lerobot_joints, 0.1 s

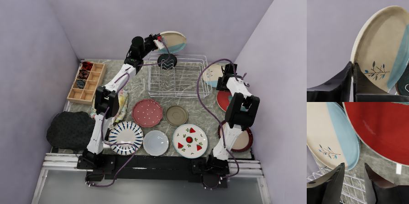R joints -12 121 91 -33 16 88, 499 -421 74, 39 -36 -85, -87 15 -46, 35. L joints -24 140 132 17 20 42, 640 -8 337, 72 -68 14, -42 -59 -69, 7. Camera -126 11 985, 47 0 -88, 3 -100 2
{"right_j1.pos": -12.4, "right_j2.pos": 120.7, "right_j3.pos": 90.5, "right_j4.pos": -33.0, "right_j5.pos": 15.7, "right_j6.pos": 88.2, "right_grip.pos": 41, "left_j1.pos": -24.1, "left_j2.pos": 140.5, "left_j3.pos": 131.7, "left_j4.pos": 16.6, "left_j5.pos": 19.5, "left_j6.pos": 41.9, "left_grip.pos": 8}

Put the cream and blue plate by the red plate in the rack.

{"right_j1.pos": -11.9, "right_j2.pos": 122.4, "right_j3.pos": 90.2, "right_j4.pos": -30.5, "right_j5.pos": 16.2, "right_j6.pos": 88.4, "right_grip.pos": 41, "left_j1.pos": -24.0, "left_j2.pos": 142.0, "left_j3.pos": 132.2, "left_j4.pos": 16.1, "left_j5.pos": 19.9, "left_j6.pos": 41.0, "left_grip.pos": 0}
